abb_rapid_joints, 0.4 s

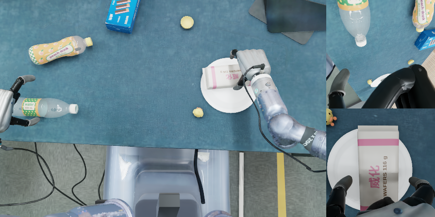R joints 35 -88 28 -95 -26 47 -70, 435 -188 64, -3 23 -97, 99 16 1, 93, tips 5 71 140, -2 152 142, -12 77 84, -30 81 77, -49 79 77. L joints -2 -67 3 -90 96 90 2, 266 396 181, 39 -53 -75, 90 8 42, 101, tips 7 63 137, 13 155 141, 24 86 75, 39 85 65, 53 88 52. Camera 146 13 849, 19 3 -98, 9 -100 -1
T_ROB_R: MoveAbsJ [35.3,-87.8,28.3,-94.5,-25.6,47.2,-69.9], vmax, fine, tool0;
T_ROB_R: g_MoveTo 93.5;
T_ROB_R: Set_thumb [5.0,71.4,139.6];
T_ROB_R: Set_index [-2.0,152.2,141.6];
T_ROB_R: Set_middle [-12.3,76.5,84.1];
T_ROB_R: Set_ring [-29.8,80.6,76.7];
T_ROB_R: Set_little [-49.4,79.2,77.3];
T_ROB_L: MoveAbsJ [-2.3,-67.3,2.6,-90.1,95.8,89.9,1.6], vmax, fine, tool0;
T_ROB_L: g_MoveTo 101.0;
T_ROB_L: Set_thumb [7.2,62.9,137.4];
T_ROB_L: Set_index [13.3,154.8,140.5];
T_ROB_L: Set_middle [23.7,86.0,75.0];
T_ROB_L: Set_ring [38.5,85.1,64.7];
T_ROB_L: Set_little [52.6,87.7,52.3];

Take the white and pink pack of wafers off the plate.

T_ROB_R: MoveAbsJ [34.1,-91.5,27.7,-89.2,-29.7,44.3,-68.0], vmax, fine, tool0;
T_ROB_R: g_MoveTo 56.7;
T_ROB_R: Set_thumb [5.3,82.0,132.5];
T_ROB_R: Set_index [-2.9,142.5,143.4];
